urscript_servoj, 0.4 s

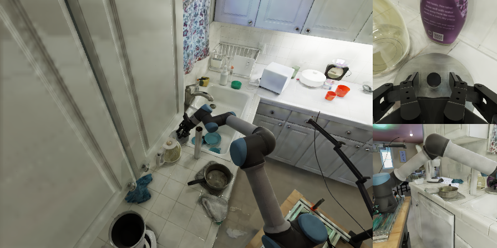R joints -197 -32 58 -123 -46 -79, 890 44 55, 30 64 -71, 91 -42 0, 50. Camera 156 572 1096, 54 -44 -72, -63 -77 0
servoj([-3.4424, -0.5604, 1.0076, -2.1517, -0.7986, -1.3796])
rq_move(106)

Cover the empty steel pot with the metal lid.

rq_move(226)
